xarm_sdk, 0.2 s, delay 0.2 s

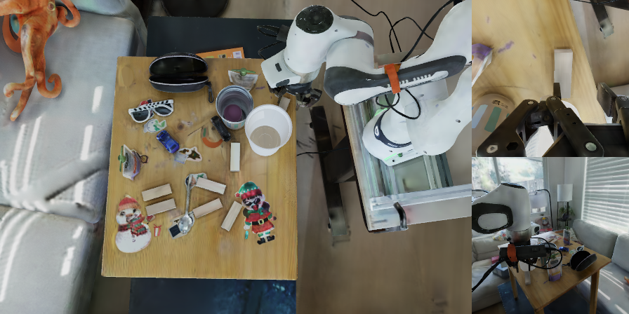R 332 -69 69, 6 16 -99, -85 52 3, 47. Camera 528 294 1235, -3 -20 -98, -99 14 0
arm.set_servo_cartesian([332.0, -68.7, 68.9, 178.1, 9.4, -121.8])
arm.set_gripper_position(450)

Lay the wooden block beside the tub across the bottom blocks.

arm.set_servo_cartesian([338.4, -80.4, 64.5, 180.0, 7.8, -119.9])
arm.set_gripper_position(459)
